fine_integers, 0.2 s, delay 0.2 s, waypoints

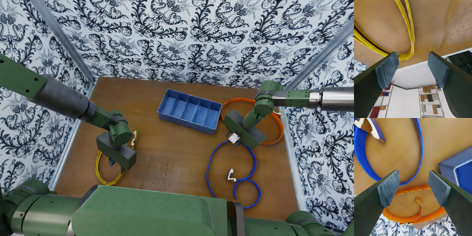R 335 -261 123, 0 1 -100, 68 74 1, 50. L 166 227 115, -37 16 -92, -44 -90 1, 51. Camera 65 -34 829, 44 4 -90, 10 -99 0
33470,-26079,12310,-11405,-29210,-182,5032,16640,22659,11545,-29221,6767,6153,5068

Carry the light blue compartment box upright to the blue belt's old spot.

40233,-23383,12310,-7534,-30244,-638,4968,16525,22894,11544,-29143,6697,6093,5028
